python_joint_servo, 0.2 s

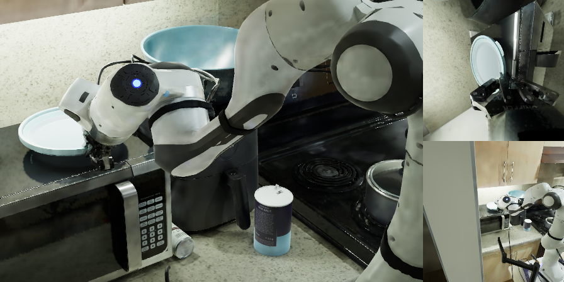R joints 2 2 21 -123 -67 160 -6, 632 256 318, 76 -2 -65, -65 5 -76, 13. Camera -458 638 904, 76 -46 -45, -52 -85 0
arm.servo_j([0.035, 0.030, 0.364, -2.152, -1.162, 2.784, -0.103])
arm.gripper.move(0.013)

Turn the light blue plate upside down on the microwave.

arm.servo_j([0.038, 0.004, 0.367, -2.163, -1.117, 2.765, -0.154])
arm.gripper.move(0.000)
